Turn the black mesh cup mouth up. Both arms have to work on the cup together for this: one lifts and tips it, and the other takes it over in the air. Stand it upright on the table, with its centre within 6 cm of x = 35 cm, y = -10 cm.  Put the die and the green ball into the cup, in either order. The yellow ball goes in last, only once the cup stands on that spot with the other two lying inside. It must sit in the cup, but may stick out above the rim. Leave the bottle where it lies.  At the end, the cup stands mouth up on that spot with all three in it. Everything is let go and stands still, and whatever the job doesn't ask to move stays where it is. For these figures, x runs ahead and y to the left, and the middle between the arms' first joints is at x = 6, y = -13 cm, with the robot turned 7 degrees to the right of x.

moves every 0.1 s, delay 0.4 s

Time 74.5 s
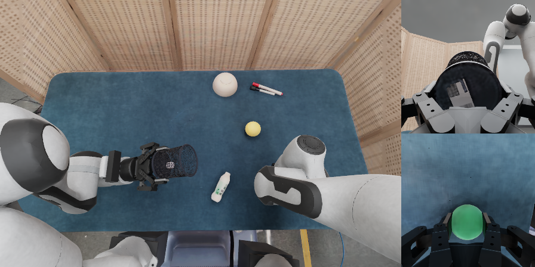C570 R565713271498597477502477403039e562555222 L475652284587450501501500400081e424571264

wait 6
R500490500
R500480500
R497462501500500501490
R493446503502501503490
R478436507504502510490
R464431510506502517490
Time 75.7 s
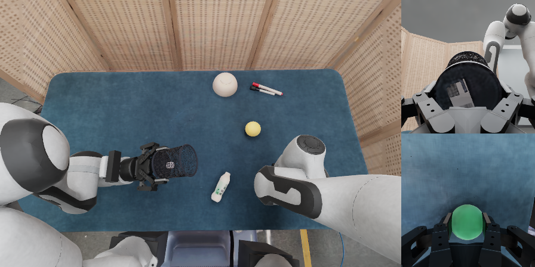C570 R565713271498597476502476403039e562555221 L475652284587450501501500400081e424571264

R453433511508502523490
R447437512508502526490
R444441513508502528490
R444444514508502528490
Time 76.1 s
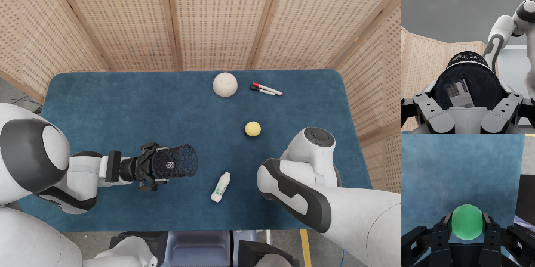C570 R563700271495597475501475403039e559553208 L475652284587450501501500400081e424571264

R444445515508502528490
R444445516508503528490
R444444516508503529490
R444443516508503529490
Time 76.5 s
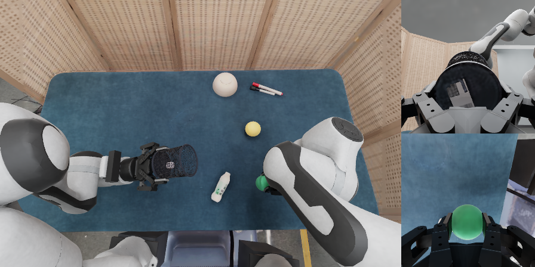C570 R548681274471594481503481402039e558552189 L475652284587450501501500400081e424571264

R446444516508503528490
R448445516508503527490
R453450515508503525490
R456453514508503523490
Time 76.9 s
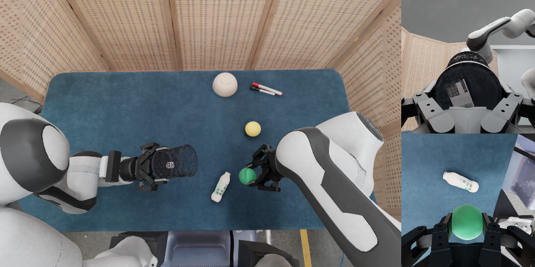C570 R532664277447584487504487401039e560554180 L475652284587450501501500400081e424571264

R462461513507503520490
R465466512506503518490
R469476511505502514490
R472484510505502512490
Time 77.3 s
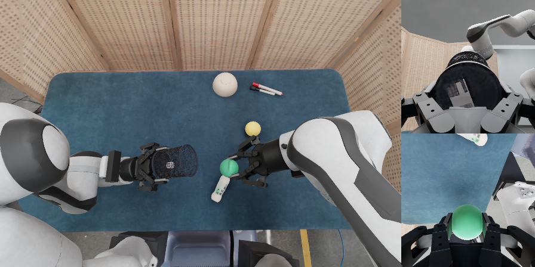C570 R517649280427568493503493400039e563555176 L475652284587450501501500400081e424571264

R475491510504502509490
R478497510504502507490
R480503510504502505490
R480508511504503503490
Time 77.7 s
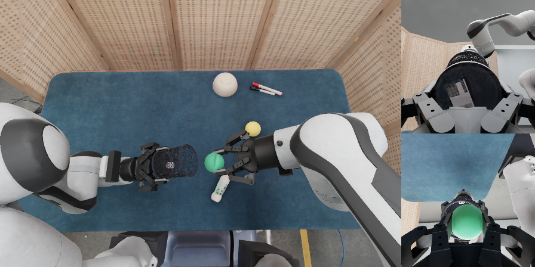C570 R506639282418557496502497400039e565556175 L475652284587450501501500400081e424571265

R480513511503503502490
R481517511502503501490
R485517511502502501490
R487517512502503501490
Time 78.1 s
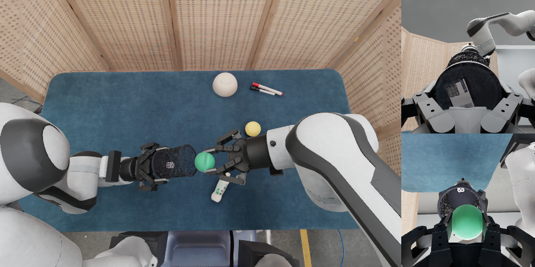C570 R500636281414551496503498400039e566556175 L475652284587450501501500400081e424571265

R489516512503503501490
R489515512503503501490
R489514511503503501490
R489514511502503501490
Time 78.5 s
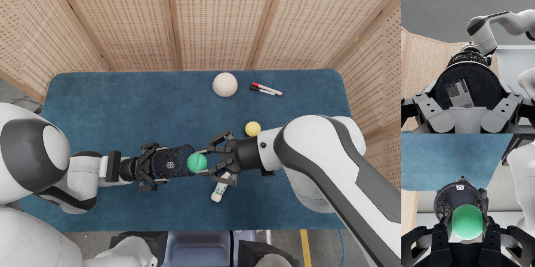C570 R496638281414551496503498400039e566555176 L475652284587450501501500400081e424571265

R489515511502503501490
R490515511502503500490
R492514511502503500490
R494512511503503500490
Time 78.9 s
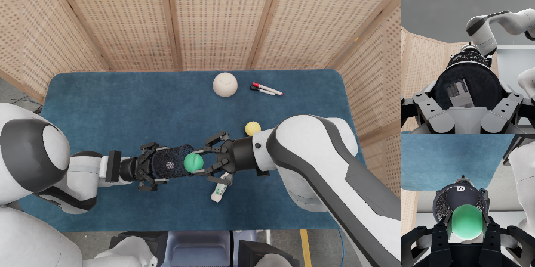C570 R494639281414550496503499400039e565555178 L475652284587450501501500400081e424571265

R496510511503503501490
R497510511503503501490
R497510511502503501490
R497510511502503501490
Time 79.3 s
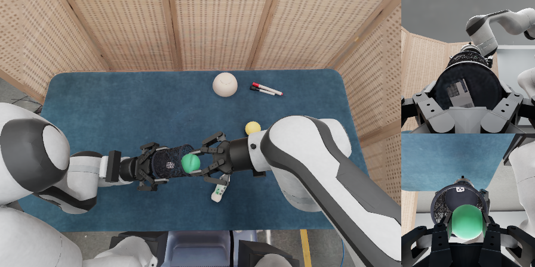C570 R492640281414550496503498400039e565554179 L475652284587450501501500400081e424571265

R497510509
R498507506
R500504504
R501499503
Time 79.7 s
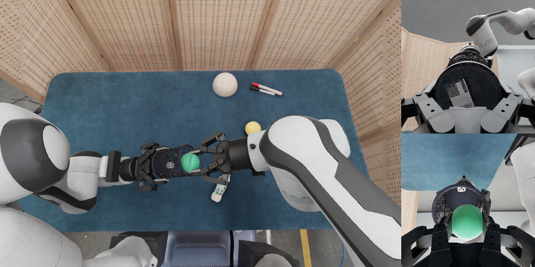C570 R491641282413550498502499400039e565554179 L475652284587450501501500400081e424571265

R501496502
R501495502
R501495501
R500496500
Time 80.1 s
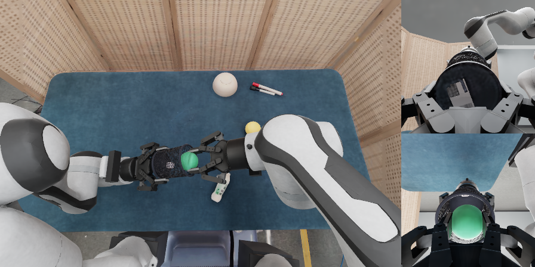C570 R490644283413550499501500400039e564554182 L475652284587450501501500400081e424571265

R500497499
R500498498
R500498498
R500498498
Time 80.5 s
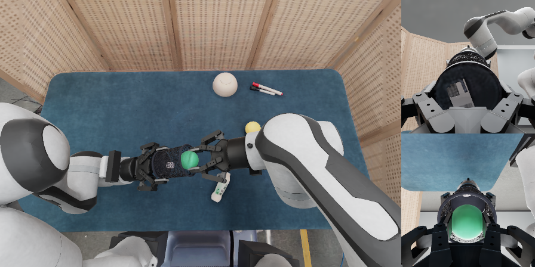C570 R491643284413550500501500400039e564554182 L475652284587450501501500400081e424571265

R500498498
R500498498
R500498498
R500498498
R500498498
R500499498
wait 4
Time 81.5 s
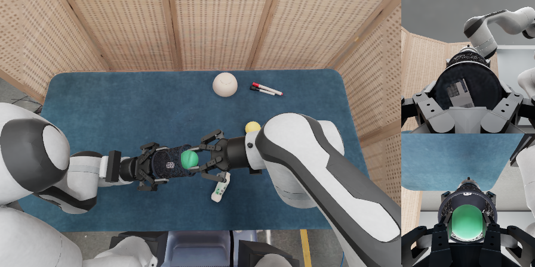C570 R491643284413550500501501400039e564554182 L475652284587450501501500400081e424571265

R501501499500500500519
R501501499500500500519
R501501499500500500519
R501501499500500499512
R506498502
